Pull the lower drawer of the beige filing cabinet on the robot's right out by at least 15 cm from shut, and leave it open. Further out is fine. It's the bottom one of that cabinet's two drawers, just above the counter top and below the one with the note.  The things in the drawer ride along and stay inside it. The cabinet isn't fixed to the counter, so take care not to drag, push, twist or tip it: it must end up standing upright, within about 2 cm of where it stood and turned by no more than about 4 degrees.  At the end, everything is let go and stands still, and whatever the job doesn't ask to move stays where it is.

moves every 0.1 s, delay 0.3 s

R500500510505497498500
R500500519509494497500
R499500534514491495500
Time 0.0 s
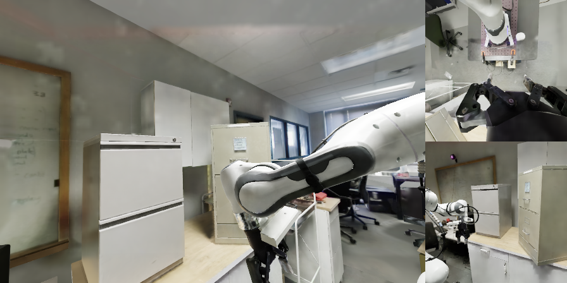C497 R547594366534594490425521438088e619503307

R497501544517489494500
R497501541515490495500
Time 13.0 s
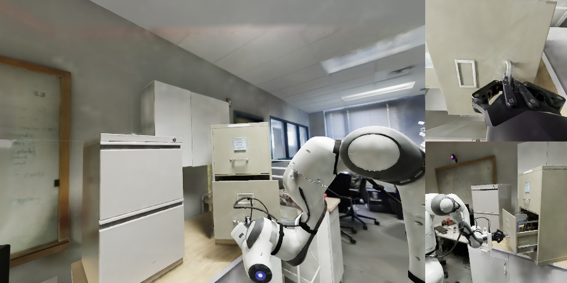C497 R544593464510502599501600498011e595504342

R500498473
R500498473502500501540
R500498472502500501540
R500498470502500501540
R506495472502502502540
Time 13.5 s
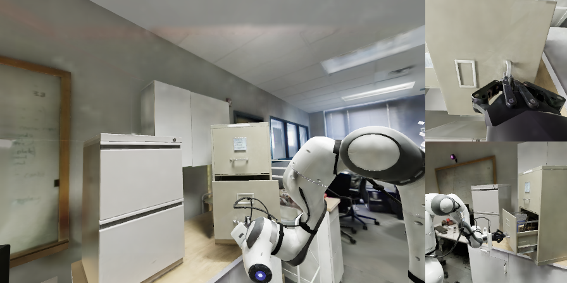C497 R544593464510502599501600498011e595504342

R510494474502502502540
R511494476502502501540
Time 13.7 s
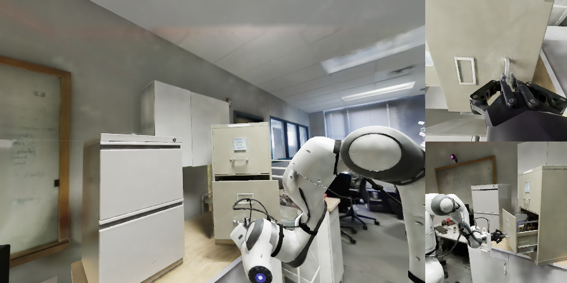C497 R542594462508502600501600498026e595504342

R512494479503502501538
R512495481503503501529
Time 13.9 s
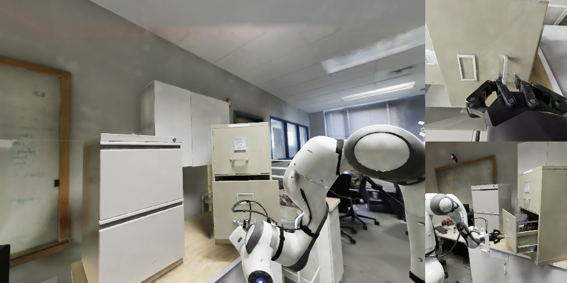C497 R541594458508502600501600498045e595503340

R511495482503503501520
R511495483502503501510
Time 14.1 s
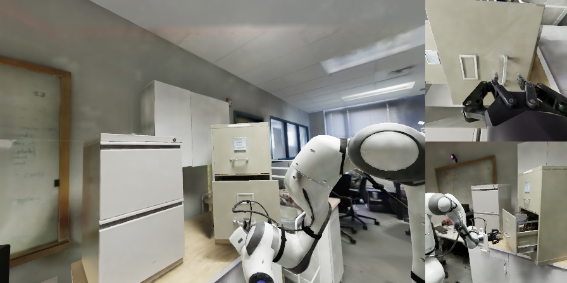C497 R541594455508502600501600497063e596503338

R510495484502502501500
R511495486502502501500
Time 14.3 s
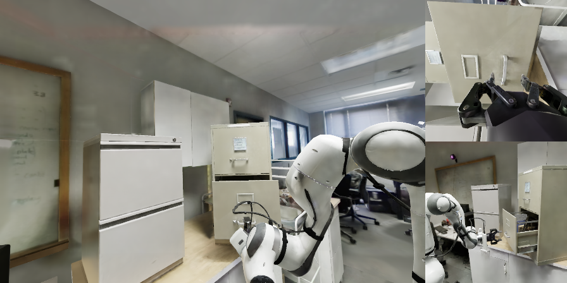C497 R541594453508502600501600498082e596502337

R511495487502502501500
R511495487502503501500
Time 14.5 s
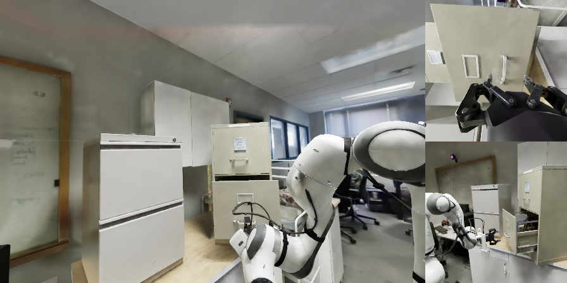C497 R541594452508502600501600498088e596502336

R511495489502503501500
R511495491502502501500
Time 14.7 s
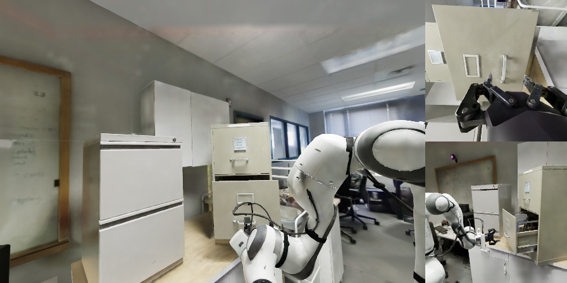C497 R540593450508502600501600498088e596502335

R511496493502502501500
R511496494502502501500
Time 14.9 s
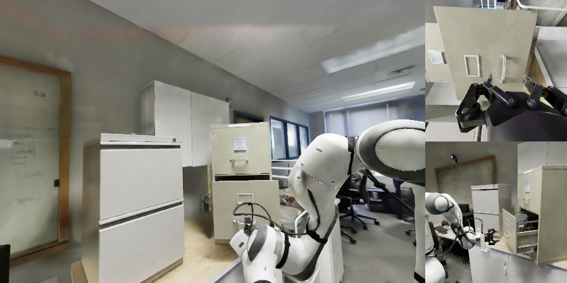C497 R541593449508502600501600498088e596502335

R511496495502502501500
R511496495502502501500
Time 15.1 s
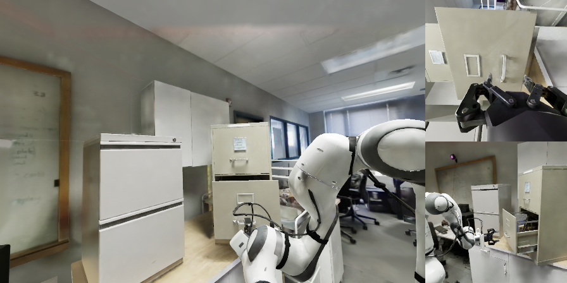C497 R540593449508502600501600498088e597502334

R509496495502502501500
R506497496
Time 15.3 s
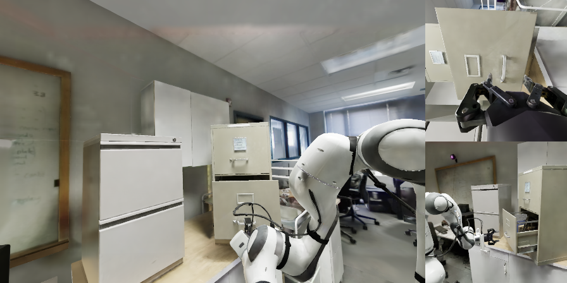C497 R541593449508502600501600498088e597502334

R503498497
hold
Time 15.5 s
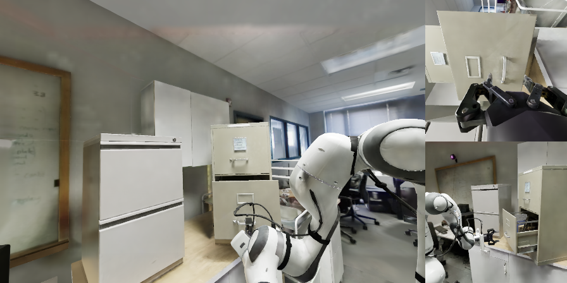C497 R542593448509501600500600499088e597502333

hold
hold
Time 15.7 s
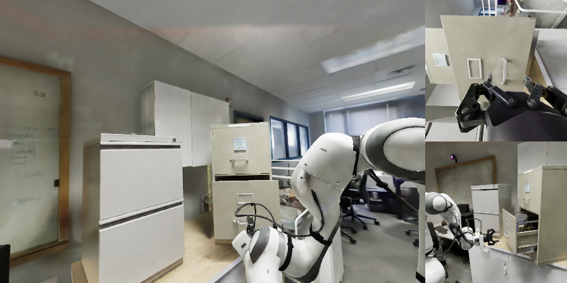C497 R543592447510501600500600499088e597502333

hold
R499501501
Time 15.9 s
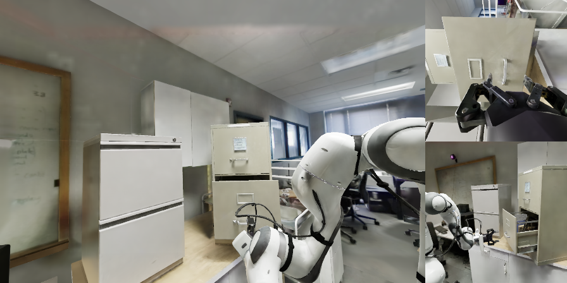C497 R543592447510500600500600500088e598502332

R499501501
R499501501
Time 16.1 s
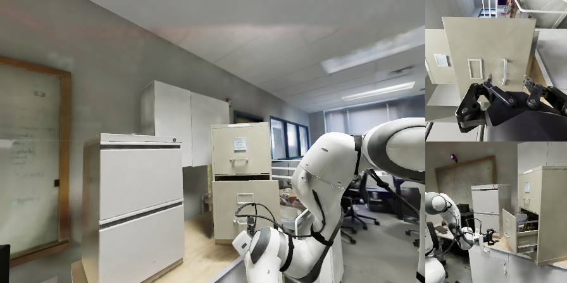C497 R544592447510500600500600500088e598502332

R499501501
R499501501
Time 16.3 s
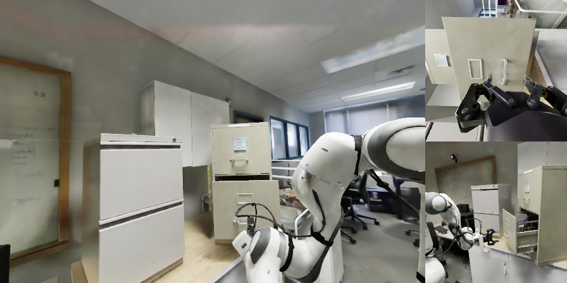C497 R544592447510500600500600500088e598502332

R499501501
R499501501
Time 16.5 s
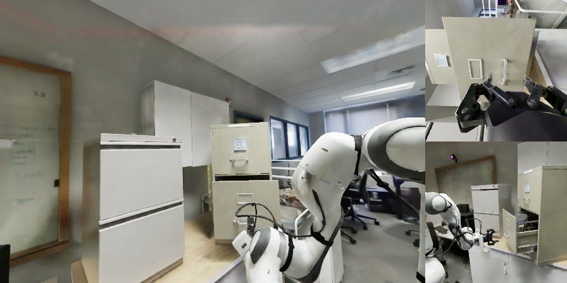C497 R544592447510500600500600500088e598502332

R499501501
R499501501
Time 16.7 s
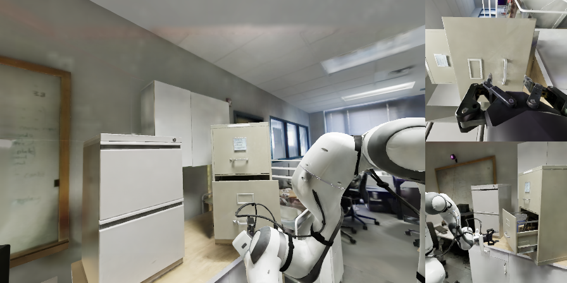C497 R543592447510500600500600500088e598502332

hold
hold
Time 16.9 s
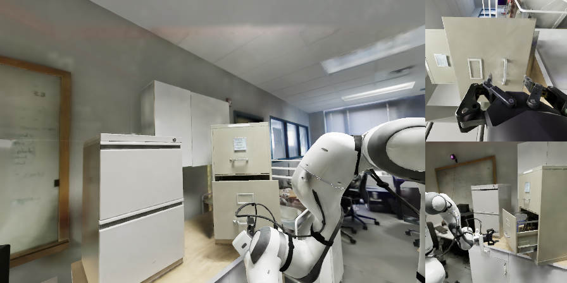C497 R543592447510500600500600500088e598502332

hold
hold
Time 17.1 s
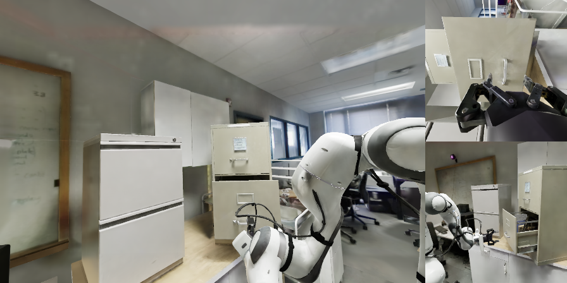C497 R543592447510500600500600500088e598502332

done
